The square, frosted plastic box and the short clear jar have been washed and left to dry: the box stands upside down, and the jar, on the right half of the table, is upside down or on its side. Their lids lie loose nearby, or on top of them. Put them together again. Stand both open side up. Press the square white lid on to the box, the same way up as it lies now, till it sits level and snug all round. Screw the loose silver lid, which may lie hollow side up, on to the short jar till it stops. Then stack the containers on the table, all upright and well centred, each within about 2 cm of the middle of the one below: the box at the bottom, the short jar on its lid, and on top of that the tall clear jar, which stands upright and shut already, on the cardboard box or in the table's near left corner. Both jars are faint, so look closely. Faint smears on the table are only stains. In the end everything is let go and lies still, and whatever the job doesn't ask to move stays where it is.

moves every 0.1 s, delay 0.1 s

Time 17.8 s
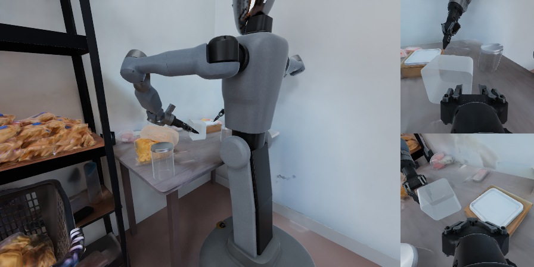C517 R525576572432573494514521597000e651479548 L497584527579549536541500409039e437489432

R493492524496510488500 L500500500500500500467e501493505
R493492521497508490500 L500500500500500500487e501492505
R495494519497507492500
R496496511499503496500
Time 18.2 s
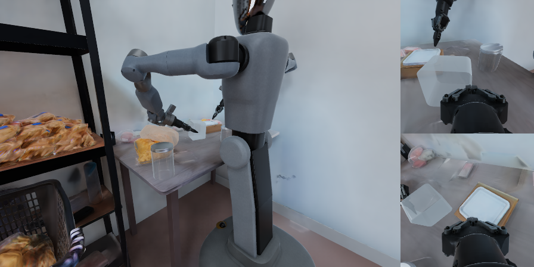C517 R523574580445584497531523592000e643476554 L497584527580549535540500409002e437488433

R498497510500503496500
R499498509499504495500
R496496510499503496500e484484508
R497497509499503497500e485483507
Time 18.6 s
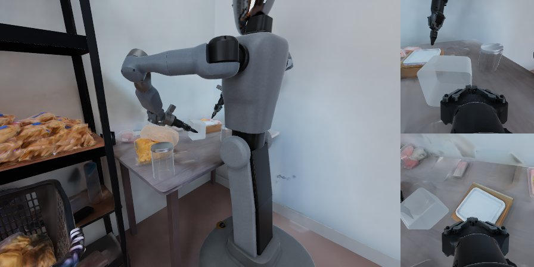C517 R522573582451587497537523590000e638473557 L497584527579549536541500409002e437488433

R498497510500503497500
R498497509500502497500
R499498507499502497500
R499498508499502497500 Le501495503
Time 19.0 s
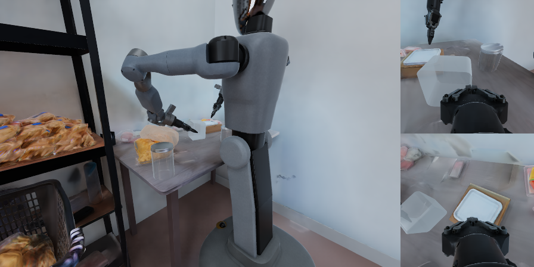C517 R521572585455589497541524588000e633467559 L497584527579549536541500409002e437488433

R500499506e489487503 Le501495503
R500498504e494492501
R500499502
R499499501
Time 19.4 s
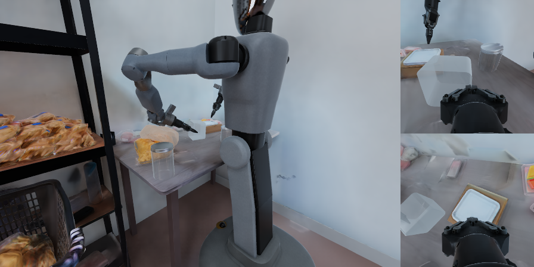C517 R522572586457590498543523587000e630464560 L497584527579549536541500409002e437486434

R499499501
R499499501
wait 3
R498501502 L498488500500501503500
R497502502 L497476500500501505500
R497504501 L493475501501504510500
R498505501e485483502 L491485499501507515500
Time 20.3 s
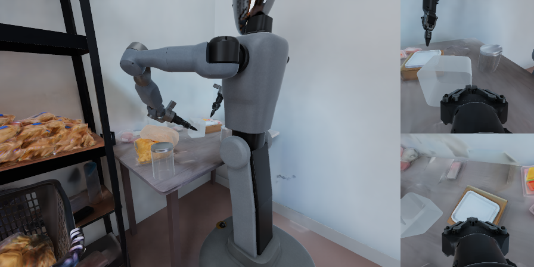C517 R521572587456590498543523588000e628463561 L496579527577554534539502408002e437480433

R498504501e482478502 L490490500501508518500
R499502504 L491490500501507518500
R498503503 L491491499501507518500
R498504502 L492492498501508518500
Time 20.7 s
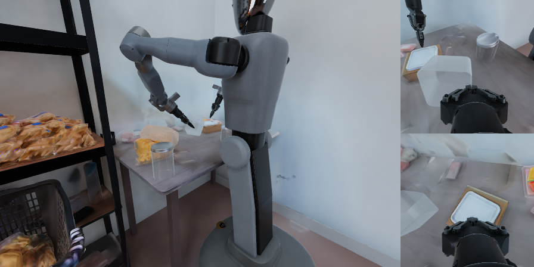C517 R519573588456590498543523588000e622457561 L490576526562574527526512404002e439466435

R498505501e482483501 L492492499501508517500
R497504501e478479501 L491493500501508517500e509476505
R499503504 L491495499501507518500
R499503503 L493494500501507518500
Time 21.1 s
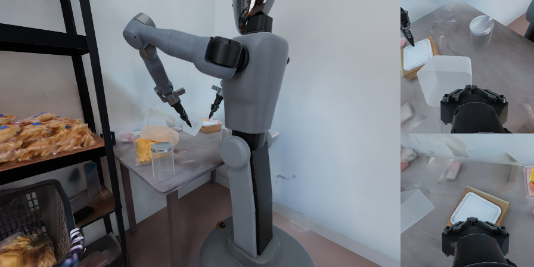C517 R518575588456590498543523588000e617452562 L486575526546586522514517402002e443456438

R498504502e485490500 L493495500501508518500
R497504501e482488500 L492497500501508517500
R498503502 L492498499500508517500
R498503502 L492499499500507518500e510488509
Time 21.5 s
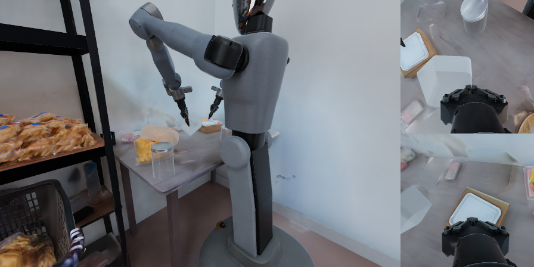C517 R517576589456590498543523588000e612449562 L482574526524595519498520402002e448447442

R498505501 L493499500501507518500e509492508
R498505501e485493500 L495500499501508517500
R498505501e483491500 L495500499500508517500
R500505502 L493501499500508518500e511497514
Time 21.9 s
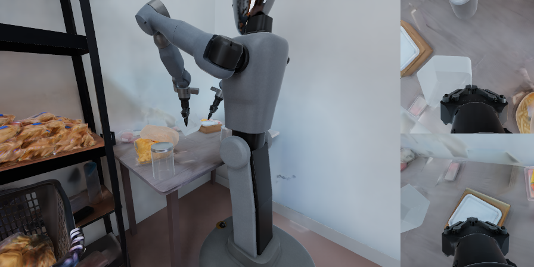C517 R516577590456590498543523587000e609448562 L478574525500598518483518403002e453442447

R500505501 L493503500501508518500e507504514
R500506499 L498505499501507516499
R500507499 L498507498500508517500
R500506499e490497500 L495506498500508518500e512507521
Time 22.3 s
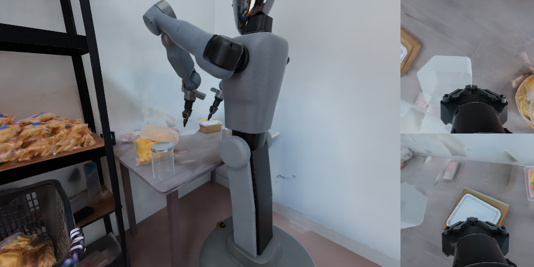C517 R516579591456590498543523587000e606448562 L474576525477595520469512406002e458442454

R500504499e490495499 L497506499500505512500e500515512
R502503499 L503510498499502504499
R500502500 L502507500500501502500
L499505501500501502500e492515501
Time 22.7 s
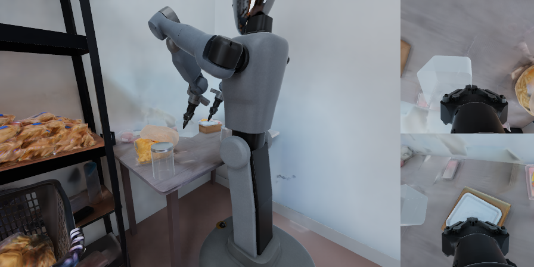C517 R516581590456590498543523588000e603447563 L473578525464591522462507408002e461445459

L499505500500501503500e488518499
R500502499 L501507500
R500503499e494497500 L502505501501501501500
R500502499e493496499 L500503501
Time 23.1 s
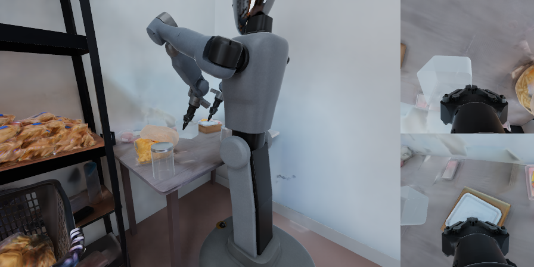C517 R516581590456590498543523587000e603447563 L472580525461589522460506408002e458450460

L501502500e492512498
Le492511497
L503501500
L502500501
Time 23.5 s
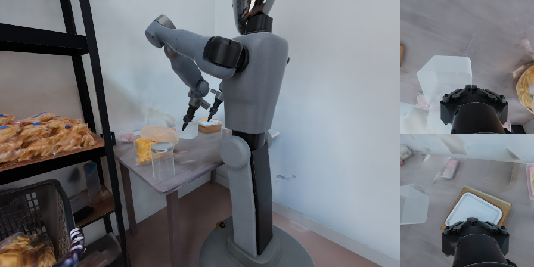C517 R516581590457590498543523587000e601446562 L472581525460589523460506409002e457452459

hold
hold
hold
L500502500
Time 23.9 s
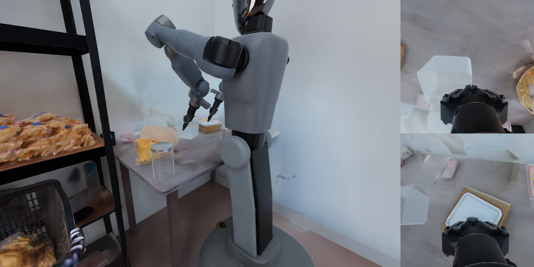C517 R516581590456590498543523587000e601446562 L472581525461589523460506409002e457452459

L500504500
L500505500
L499505500e490518496
L499505500e487522495
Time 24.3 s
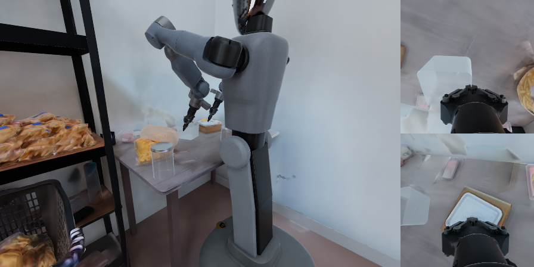C517 R516581590456590498543523587000e601446562 L472582525460589524459506409002e456455459

L501507499
L501505501
L499505501e493516497
L500506499e491520496
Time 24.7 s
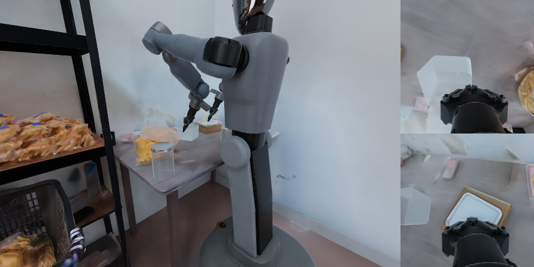C517 R516581590456590498543523587000e601446562 L472584525460589523459506409002e453459458

L501507497
L500500500500500500500
L500500500
hold
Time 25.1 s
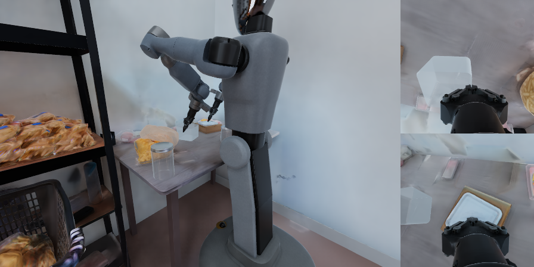C517 R516581590456590498543523588000e601446562 L472584526460589524460507409002e451463457

hold
R500502500
R500503500
R501504500
R501505500
R500505500
R500505500
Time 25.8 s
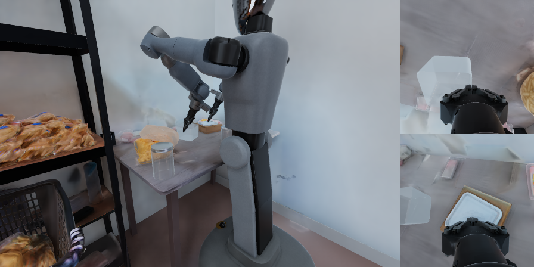C517 R516582590456590498543523587000e601446563 L472584526460589524460507409002e451463457

R500500500
R500500500
hold
hold
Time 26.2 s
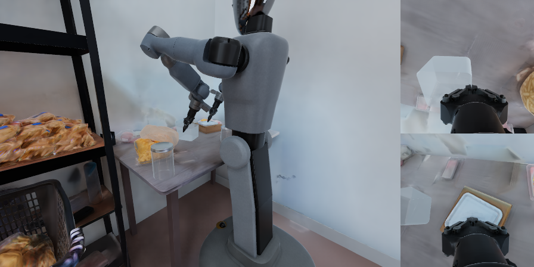C517 R515582590456590498543523588000e601447563 L472584526460589524459507409002e451463457

R502501497
R503502495
R503502494
R503503497
R504503496
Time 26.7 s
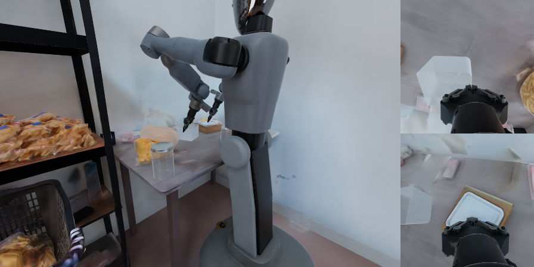C517 R515582589456590498542523588000e601446563 L472584526460589524459507409002e451463457

R504502496
R505503494
R505503495
R504503496
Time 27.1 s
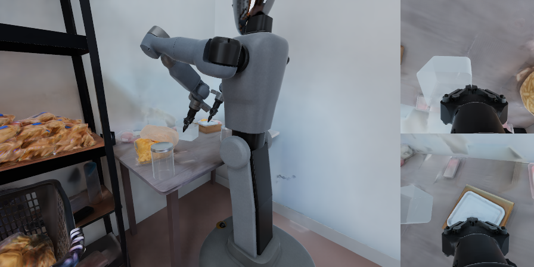C517 R516582588456590498542523588000e602446562 L472584526460589524459507409002e451463457

R504503497
R503503498
R503503498
R500500500
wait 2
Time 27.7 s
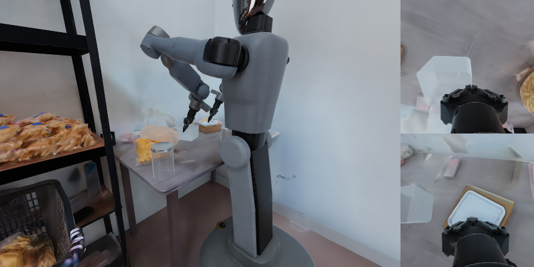C517 R516582588456590498543523588000e602446562 L472584526460589524459507409002e451463457

hold
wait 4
R498493504 L500500500500500500536
R495486508 L500500500500500500536
R490486517 L500499501501500500528
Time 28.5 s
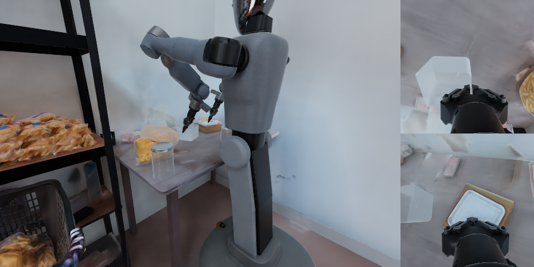C517 R516582588457590497543523587000e601446562 L472585526460589524459506409017e451464457

R487490524 L501499502501500500510e492515493
R487496527 L501499502e490518492
R488498527 L502501500
R488498527 L505488498
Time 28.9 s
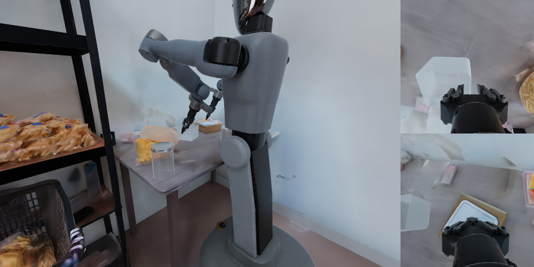C517 R512579596457590497543523587000e597446563 L472585525461589524460506409036e449467456

R487498527 L508476495
R489500523 L508466501499501499500e493496488
R491501519 L503463508498501498500e492496486
R494501513e486501500 L499471510500501498500
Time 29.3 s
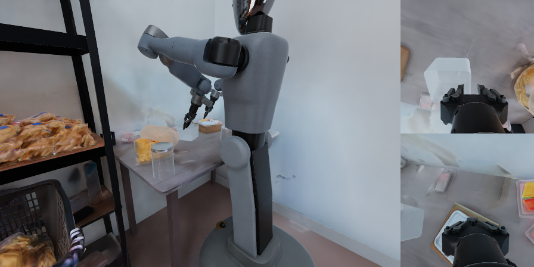C517 R508579605457590497543523587000e591449564 L476576524462590522459505409036e449463454

R496503507e488499499 L492476516499501498500
R499506503 L485478522497502496500
R501507501 L482477526498501497500
R500506501 L479477525498500498500e502493500
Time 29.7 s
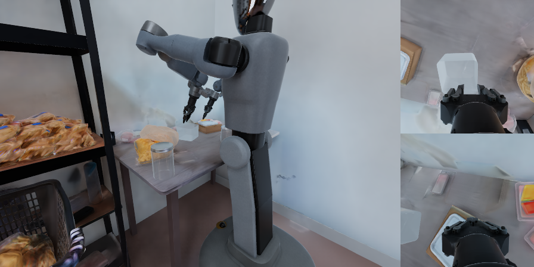C517 R506581607457590498543523587000e587450564 L474567531468593520455504411036e448460452

R499504501 L481478524497501497500e504492503
R499504501 L480477524498501498500
L484486515
R499500500e493496498 L488489511499500500465
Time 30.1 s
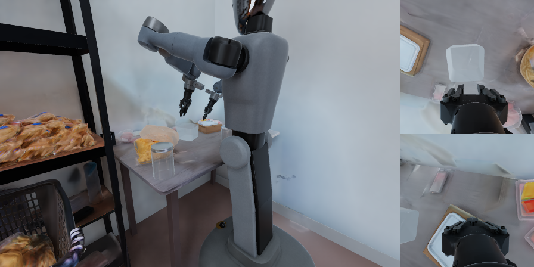C517 R507583608457590498543523587000e586451565 L469559540473595517454503411036e450457453

R498500500e493496498 L489490509498501500465
L487488511498501500475
R499500501 L488490508498500500494e503496503
L489492507e503495502
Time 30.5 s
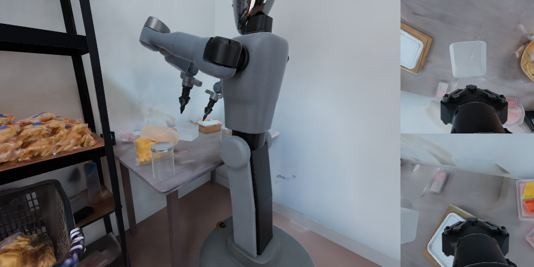C517 R506583607457590498543523587000e584451564 L468556543476596515452502412000e451456454

L489494505500500501500
R499500501 L490496503
L491496502499500501500
L491496502
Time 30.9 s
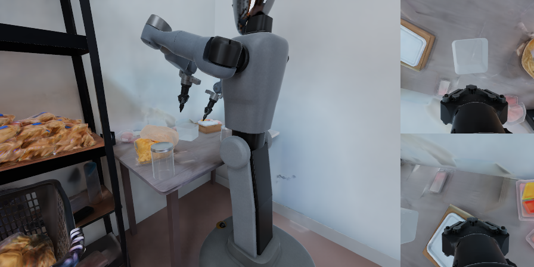C517 R506584608457590498543523587000e584451564 L466554546477596515452502412000e453454455

R500501500 L492495503499501501500
Re495497498 L492495502
Re494497498 L492497501e501498500
L493498499e501498500
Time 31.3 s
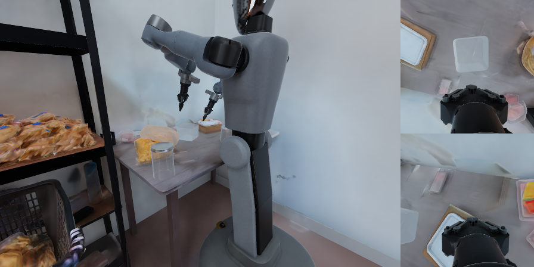C517 R506584607456590498543523587000e583451564 L465553547478596515451502413000e453454456

L492499498
L493499498
L494500498
L494500498
